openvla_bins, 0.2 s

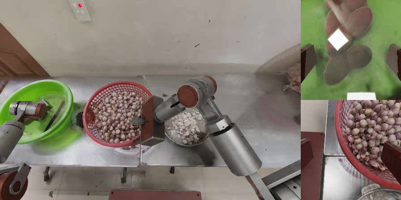R -52 123 577, -50 45 74, 1 -85 53, 77. L -647 87 865, -33 18 93, 68 -64 36, 76. Camera 796, -2 -52 -85

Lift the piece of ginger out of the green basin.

128 128 128 128 128 128 235 128 129 131 128 128 128 234
